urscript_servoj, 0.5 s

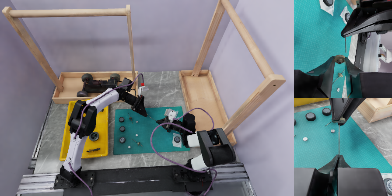R joints 6 85 12 57 -54 -20, 279 -144 88, 48 86 -15, 88 -47 11, 1. L joints -33 132 105 -39 64 1, 322 -69 112, -32 -86 -40, -56 -17 81, 19. Camera -156 -49 972, 57 -3 -82, -5 -100 1
servoj([0.0990, 1.4828, 0.2087, 0.9932, -0.9357, -0.3420]) # right
rq_move(252) # right
servoj([-0.5699, 2.2982, 1.8252, -0.6819, 1.1183, 0.0189]) # left
rq_move(199) # left

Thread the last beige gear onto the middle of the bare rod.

rq_move(255) # right
servoj([-0.5699, 2.2832, 1.8290, -0.6844, 1.1270, 0.0181]) # left
rq_move(217) # left
